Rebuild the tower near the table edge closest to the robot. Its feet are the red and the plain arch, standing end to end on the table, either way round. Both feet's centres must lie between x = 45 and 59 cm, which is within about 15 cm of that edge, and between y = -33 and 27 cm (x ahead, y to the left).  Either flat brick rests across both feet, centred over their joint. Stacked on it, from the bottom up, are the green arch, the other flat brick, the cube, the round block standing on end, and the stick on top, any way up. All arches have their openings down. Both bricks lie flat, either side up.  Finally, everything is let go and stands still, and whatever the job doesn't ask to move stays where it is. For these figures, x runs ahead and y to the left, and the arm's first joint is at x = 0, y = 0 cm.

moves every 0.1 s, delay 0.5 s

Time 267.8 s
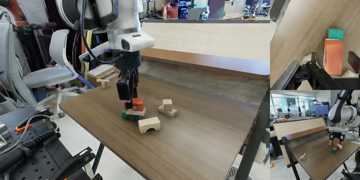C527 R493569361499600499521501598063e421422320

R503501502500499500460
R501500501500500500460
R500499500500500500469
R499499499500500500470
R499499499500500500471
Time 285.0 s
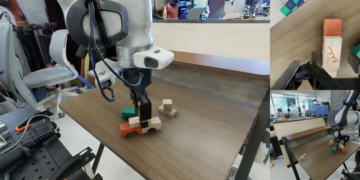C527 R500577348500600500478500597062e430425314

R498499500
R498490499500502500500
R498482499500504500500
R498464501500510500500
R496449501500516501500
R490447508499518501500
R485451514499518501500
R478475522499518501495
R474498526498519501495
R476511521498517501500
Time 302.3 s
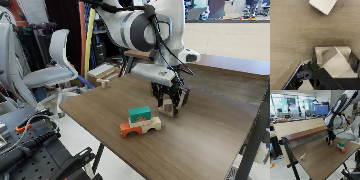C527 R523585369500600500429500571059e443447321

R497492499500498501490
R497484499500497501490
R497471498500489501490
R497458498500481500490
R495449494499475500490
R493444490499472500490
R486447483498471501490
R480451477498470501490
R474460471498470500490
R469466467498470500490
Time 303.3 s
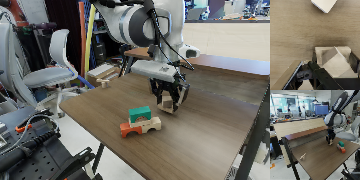C527 R523582370500600501425500566059e443445320

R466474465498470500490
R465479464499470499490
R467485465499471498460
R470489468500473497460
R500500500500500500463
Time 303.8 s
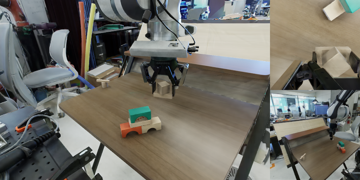C527 R518566366499600501406499535059e438431312

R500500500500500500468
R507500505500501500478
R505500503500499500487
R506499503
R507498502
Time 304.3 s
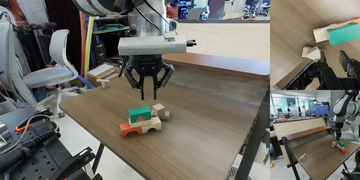C527 R506562355497600500400497505027e433422305

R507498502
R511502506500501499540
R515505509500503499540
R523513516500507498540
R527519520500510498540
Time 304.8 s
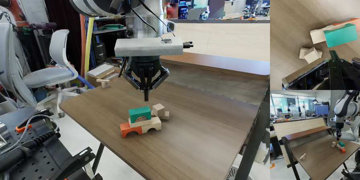C527 R505563355497600500400497506000e432421305

R526520520499509498540
R525521519499509498540
R523520517499508498540
R522517514499508498540
R520515512499507498533
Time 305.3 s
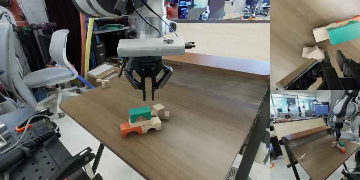C527 R507564357498600500400498509025e434423306

R518512511499506498524
R514508509499505498515
R512508507499504498506
R509508506499503498500
R509510505500503498500
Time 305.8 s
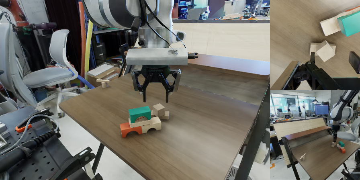C527 R513570362498600500402498518070e438430310

R508511504500503498500
R509508504500503498500
R509505504500503498500
R509503505
R509501505
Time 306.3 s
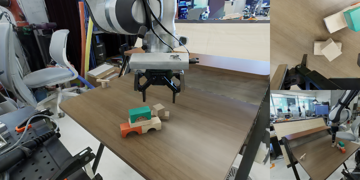C527 R515573363499600500402499521089e440433312

R508501505
R508501505
R506501504
R504502503
R502501501
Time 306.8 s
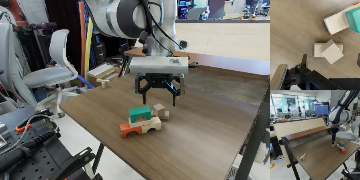C527 R515576363498600499403499523089e441435312

R501501500
hold
hold
hold
hold
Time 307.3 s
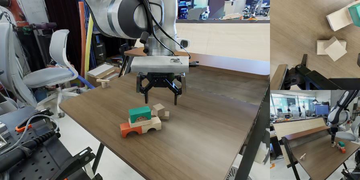C527 R517576364500600500403500524089e441436314

R496499498
R493499497
R493506497
R493513497
R493521497
R494525497
R495523498
R496518499
R498510500
R500504501
hold
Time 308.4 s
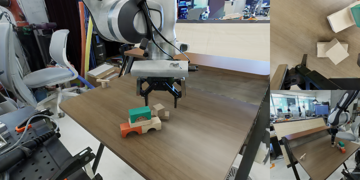C527 R516579364501600500403501525089e442437315

hold
hold
hold
R499500500500499500460
R499500500500499500460
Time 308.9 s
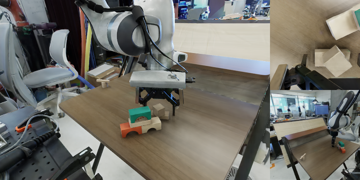C527 R515585363500600499403500524089e443441316

R499500500500499500460
R499500500500499500460
R499500500500499500460
R499500500500499500460
R499500500500499500460
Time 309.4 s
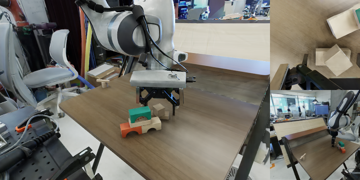C527 R515585363501600500403501524082e443441316

R499500500500499500460
hold
hold
hold
hold
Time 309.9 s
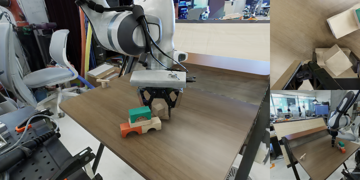C527 R515585364501600500403501524059e443441316

R501494501
R502488503
R503475504500498500490
R504462504500495500490
R502445500499491501490
R498432495498487502490
R490425486498484502490
R483423478498483502490
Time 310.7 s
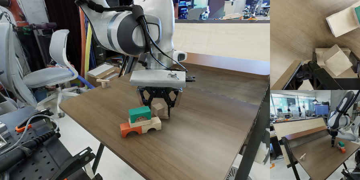C527 R515585364501600500403501524059e443441316

R471437467498484502490
R463452459497485502490
R463468461497488502490
R460486459497488502490
R462497460498488501490
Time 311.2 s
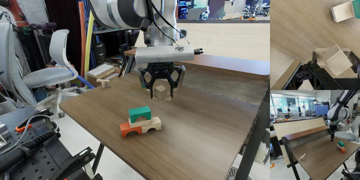C527 R518570368502600501401502513059e439433313

R466503464499489500490
R474509471499491499490
R482510478499492499490
R488510485500493499490
R492509489500494499490
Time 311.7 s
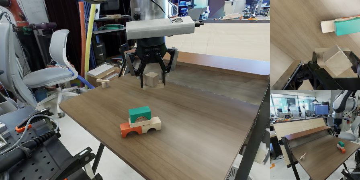C527 R509555358500600501400500493059e430419304

R495508490500495499490
R497505492
R499505494
R501506495
R501507496
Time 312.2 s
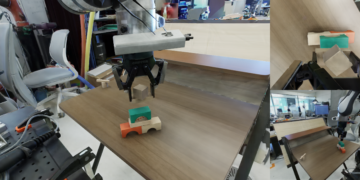C527 R501560350500600500402500482059e428417301

R501509496
R502508496
R502505496
R502502496
R503500496
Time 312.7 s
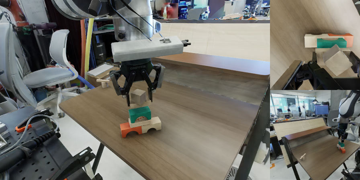C527 R499563349500600500402500479059e429417301

R503499496
R503499497
R501499498
hold
hold
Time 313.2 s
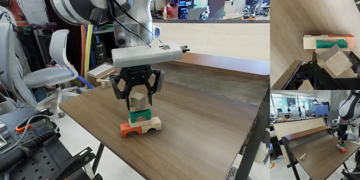C527 R499565349500600500402500479059e430418302

hold
hold
hold
hold
R500501499
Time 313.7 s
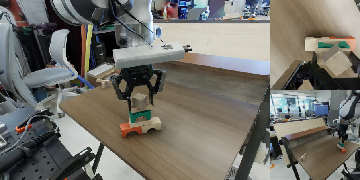C527 R500565348500600500402500478059e431418301

R502503499
R502503499
R502504500
R501504500
R501504500
R501504500500500500530
R501504500500500500530
R501503500500500500530
R501502500500500500523
R501501500500500500514
R501501500500500500505
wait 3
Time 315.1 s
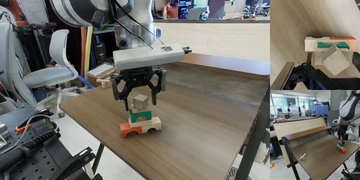C527 R500566348500600500402500478080e431419302

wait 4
R501491501500499500500
R501483501500497500500
R500464501500493500500
R498446500500489501500
R492428503499484502500
R488416506499482502500
R478420520499481502472
R469430532499481502472
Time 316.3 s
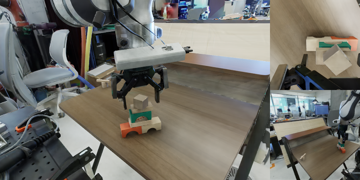C527 R501566349501600500402501478089e431419302

R464455539499483503475
R463476542499484503484
R465491542499485504494
R474498530499489504500
R477503529498489503500
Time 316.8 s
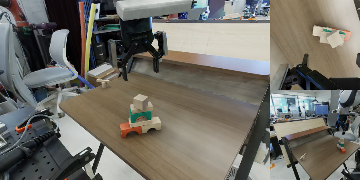C527 R502542353503600501408503461082e421411297

R478507531498489503500
R476511537498487503500
R480510531498489503500
R480512533499489503500
R481514534499489502500
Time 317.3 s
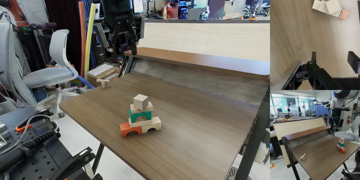C527 R491534369503600501415503447061e415408298

R479517538499487502500
R483514532499489501500
R483517534499489501500
R483518536499489501500
R482521540500488501500
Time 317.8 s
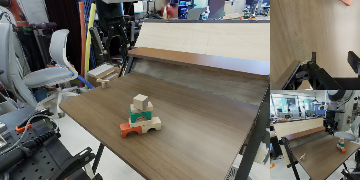C527 R484537379502600501421502438061e416410302

R484518534500490501500
R484519535500489501500
R484521536500489501500
R482523540500488501500
R485519534500489501500
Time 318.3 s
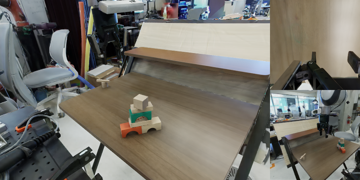C527 R477544391501600500430501428061e420414308

R485521535500489501500
R485522536500488500500
R483525539501487500500
R485521534501489501500
R484523534500489501500
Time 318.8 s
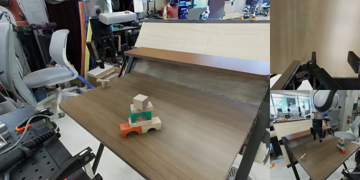C527 R471551403501600500439500421061e423420316

R485524536500488501500
R484525537500488501500
R485522532500489501500
R487521529499490501500
R489518525499491500500
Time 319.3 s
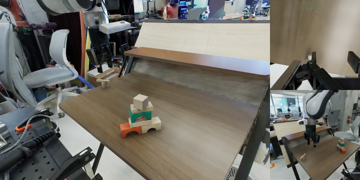C527 R465559414501600500448501414061e425428323

R491515522499492500500
R491513518499492501500
R493511515499493501500
R494508511499494501500
R495507508498495500500
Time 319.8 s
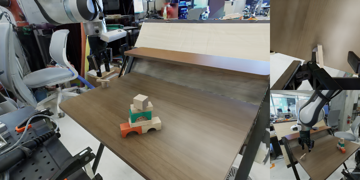C527 R460566424501600501457501410061e426436330

R495508507498495500500
R495508506498496500500
R495509505498496501500
R496508503498496501500
R497505503498496500500
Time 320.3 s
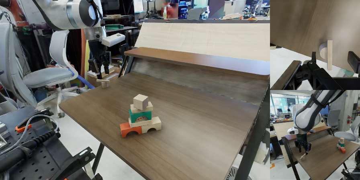C527 R458572430501600502463502407061e427442334

R497502502498497500500
R497500502499497500500
R496499502499497500500
R496499501499497500500
R497499501
